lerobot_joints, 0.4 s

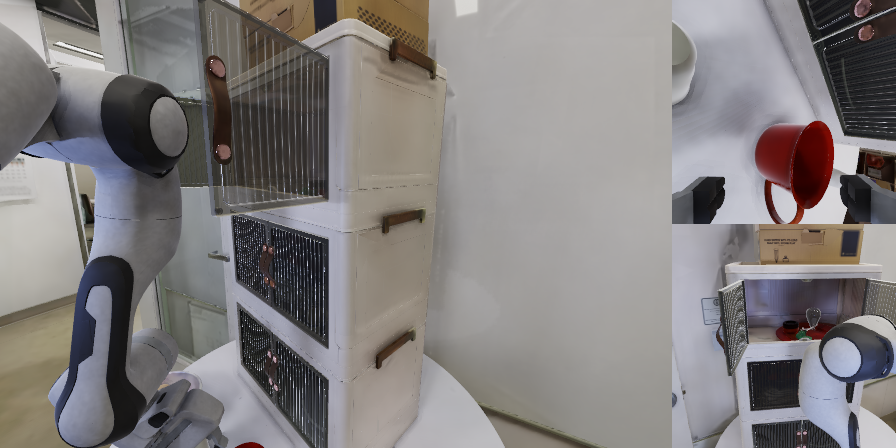R joints 16 46 7 -137 -100 128 140, 355 64 89, 35 -63 -70, 31 -62 72, 76. Camera 82 -322 629, 90 40 -20, 41 -91 1
{"j1.pos": 15.9, "j2.pos": 46.0, "j3.pos": 7.2, "j4.pos": -137.3, "j5.pos": -100.1, "j6.pos": 128.3, "j7.pos": 139.8, "grip.pos": 97}

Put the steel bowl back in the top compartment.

{"j1.pos": 15.6, "j2.pos": 41.1, "j3.pos": 8.1, "j4.pos": -140.8, "j5.pos": -97.3, "j6.pos": 128.7, "j7.pos": 136.3, "grip.pos": 100}
